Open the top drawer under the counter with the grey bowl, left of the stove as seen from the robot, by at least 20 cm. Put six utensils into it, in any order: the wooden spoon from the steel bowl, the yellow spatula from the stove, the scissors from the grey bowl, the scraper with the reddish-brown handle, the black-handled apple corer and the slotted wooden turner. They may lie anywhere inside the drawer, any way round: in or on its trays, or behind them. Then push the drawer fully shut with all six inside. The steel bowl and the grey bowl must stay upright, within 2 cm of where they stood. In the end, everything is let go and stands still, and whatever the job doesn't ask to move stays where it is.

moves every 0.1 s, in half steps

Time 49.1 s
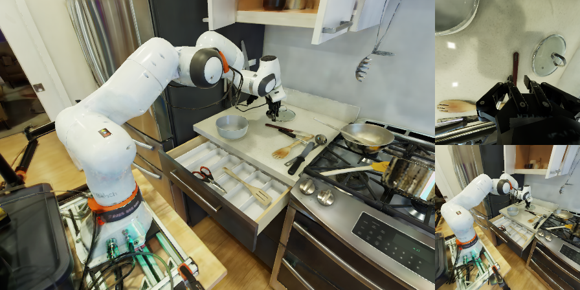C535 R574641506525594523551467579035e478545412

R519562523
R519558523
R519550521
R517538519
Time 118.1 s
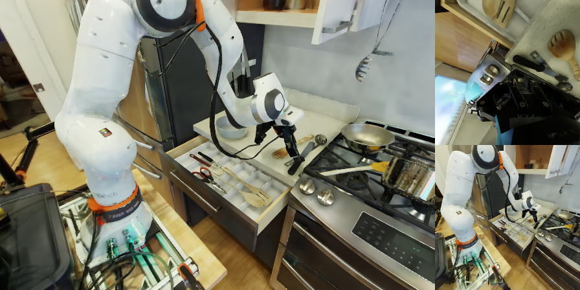C535 R578635414544589487522504597036e468507387

R679502483512476507506
R681506486512476509500
R679508483514476509500
R677512481511478511500
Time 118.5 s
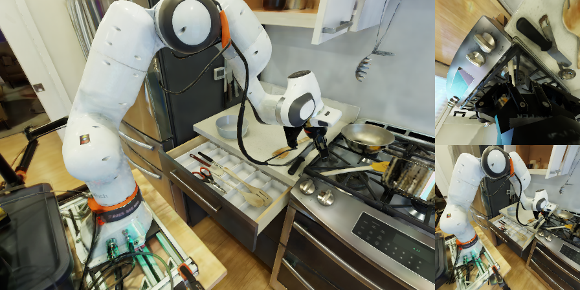C535 R601631409542591498509498600040e482514377

R661514485511480511500
R647516490511484511500
R622520496509486511500
R604522498509490511500
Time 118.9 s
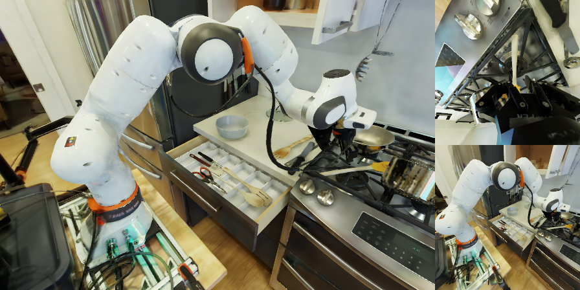C535 R619629406539592506499494600040e492524369

R584524498508492508500
R570524498508496508500
R556524497506498506500
R548522495506498506500
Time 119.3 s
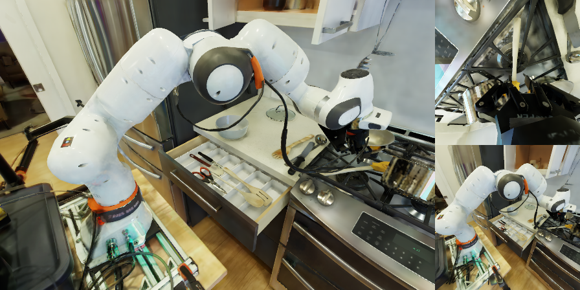C535 R627629406538592509496492600040e497531367

R534522494504500506500
R524522493504502506500
R518522493504502506500
R512522493504502506500
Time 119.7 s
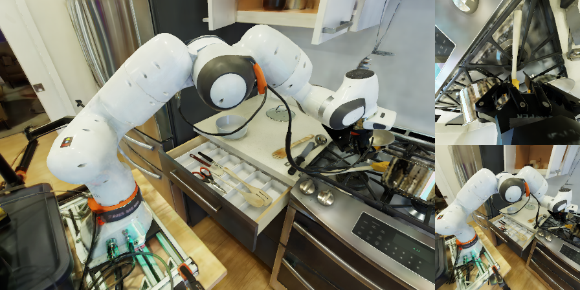C535 R630629406538592511494491599040e498534367

R511522491504504506500
R509524490502504506500
R511518491502504504500
R512510495
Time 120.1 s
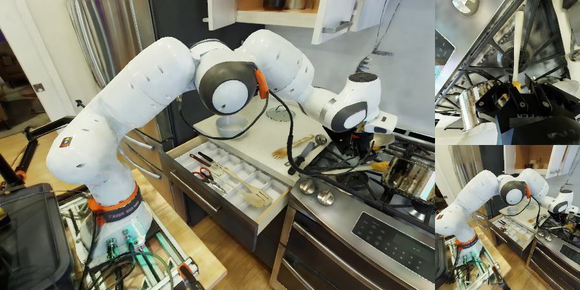C535 R630632405535593511496490599040e499537366

R510500499
R506494502
R500494502
R498496502
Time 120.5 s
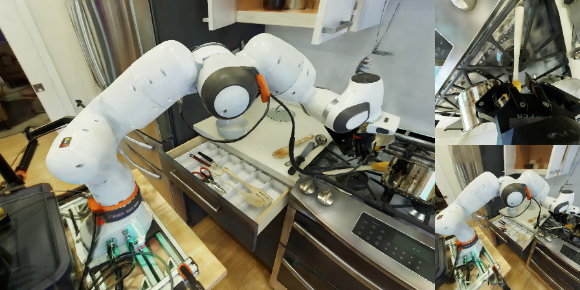C535 R632632405536593511496489599040e500538366

R496498500
R496500498
R496500498
R496500498
R496500498
R496500498
R496500498
R496500498
R496500498
R496500498
R496500498
R496500498
R496498498
R496498498
R498496498
R498496500
R498496500
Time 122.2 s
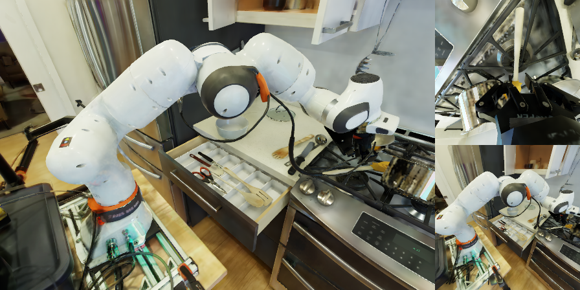C535 R631632405535593511496490599040e500538366

hold
hold
hold
hold
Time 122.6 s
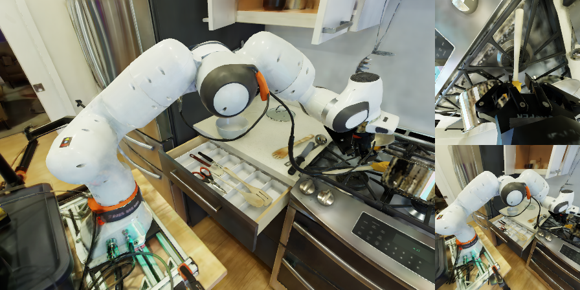C535 R631632405535593511496490599040e500538366

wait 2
R514518505500496496500
R526534509500494492500
R535552512501494490500
R541564514501492490500
R545564514501492490500
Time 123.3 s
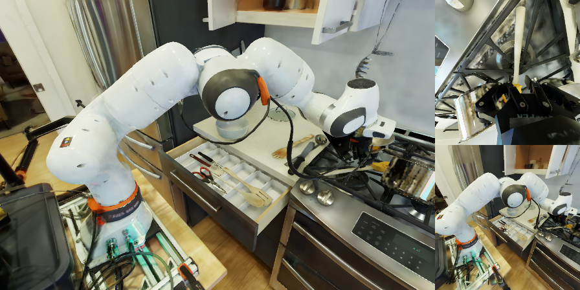C535 R631636406536593511496490599040e501540366

R547556513501494490500
R548544511501494490500
R546536508500494492500
R542530506500494492500
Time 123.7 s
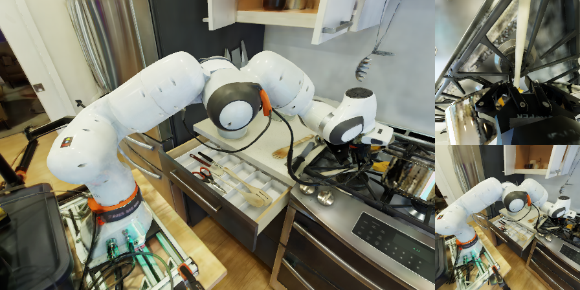C535 R634643407537592512495489599040e503547367

R538522506500494494500
R534522504500496494500
R532524504500496494500
R528526503500496496500
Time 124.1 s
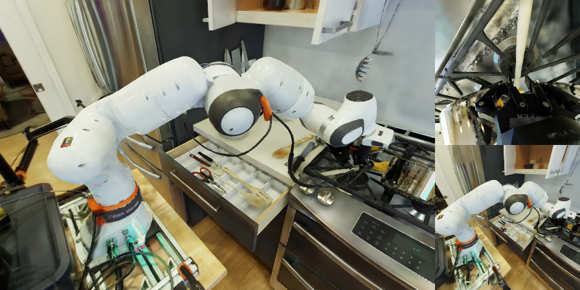C535 R636645408538592512494489599040e503550368

R528526503500496496500
R524526503
R520526501
R516524501
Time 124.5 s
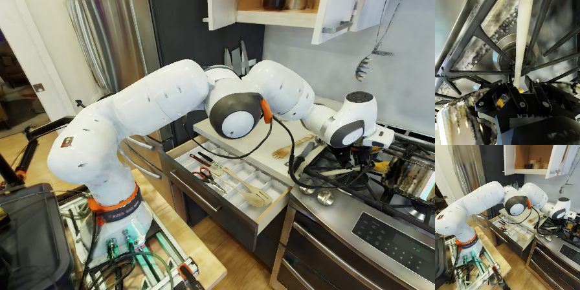C535 R637645408539591512494489599040e504552368

R514524501
R514522501498496498460
R514522499498496498460
R512518501498496498463
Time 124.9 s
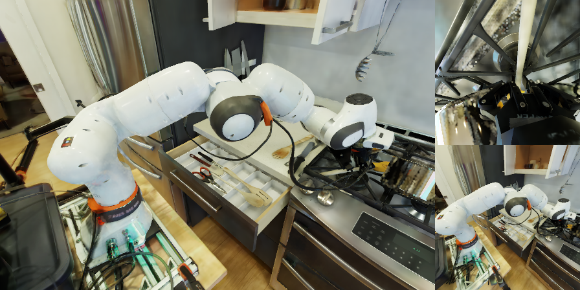C535 R638647408540591512494490599027e504554368

R510512503500498500473
R508504502500498500482
R506504502500498500483
R506504502500498500483
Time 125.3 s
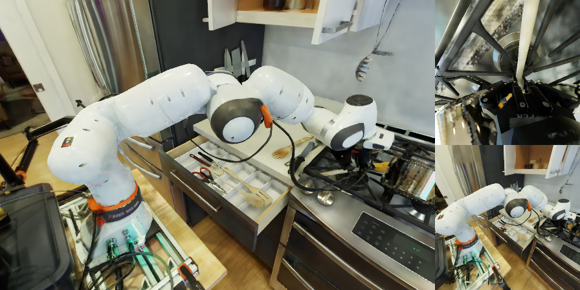C535 R638648408540591512493490599017e504555369

R504504502
R504504502
R504504500
R504504500
R504504502
R504504500
R504504500
R504504500
R504504500
R504504500
R504504500
R504504500
R504478502
R504452502
R488412503
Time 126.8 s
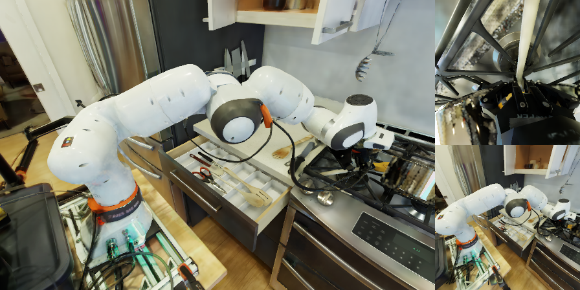C535 R638647408540591512492490599017e504554369

R472372503
R424368498
R374382493
R333412485502510506490
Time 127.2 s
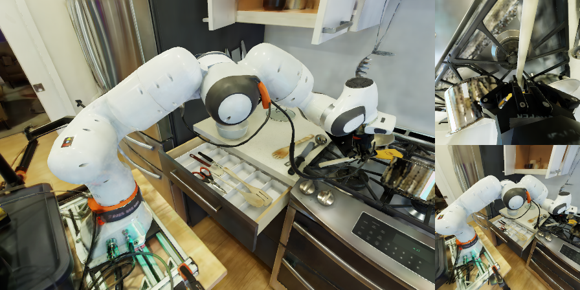C535 R635631411543590513491490599017e500541368

R301442473500518508490
R270490462495524516490
R246530454493528520490
R236552456493530522490
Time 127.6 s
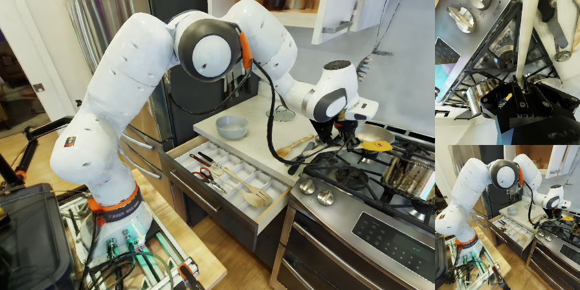C535 R615624410541591508501491600017e489519369

R244544460495532518490
R267518468497532510490
R291488477500532504490
R304476488500532502490
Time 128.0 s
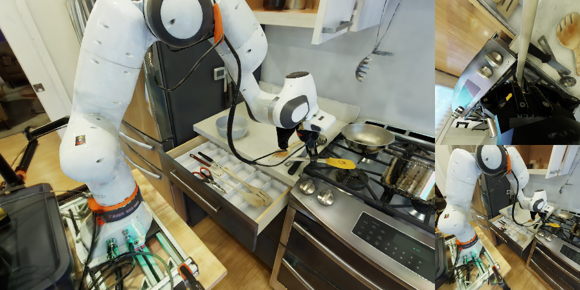C535 R584634406534594497516497599017e476507373

R310476494500532500490
R316484502502530500490
R319492508504530500490
R323498513504530502490
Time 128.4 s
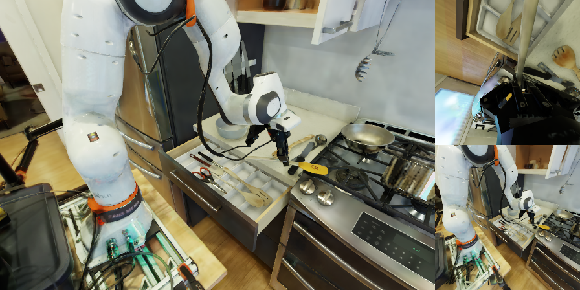C535 R562636406531595490529501596017e464499376

R327500513504530502490
R329502513502530502490
R329502509502532502490
R335514509500534504490
